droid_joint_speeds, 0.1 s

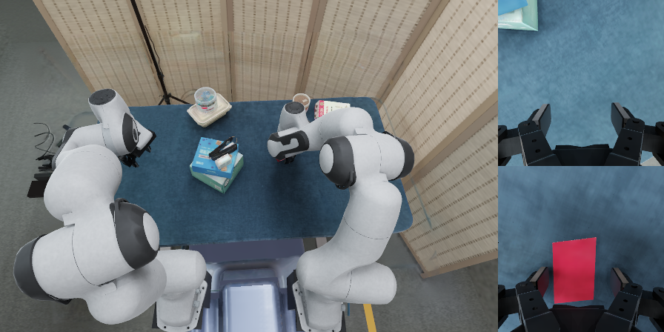R joints -9 32 19 -122 -18 150 42, 553 -137 15, -3 2 -100, -89 -45 2, 65. L joints 6 -15 15 -144 5 129 89, 409 404 235, 0 0 -100, -89 45 0, 62. Camera -101 9 1168, 46 0 -89, 2 -100 1

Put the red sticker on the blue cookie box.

[0.00, 0.00, 0.00, 0.00, 0.00, 0.00, 0.00, 0.71, 0.00, 0.00, 0.00, 0.00, 0.00, 0.00, 0.00, 0.27]
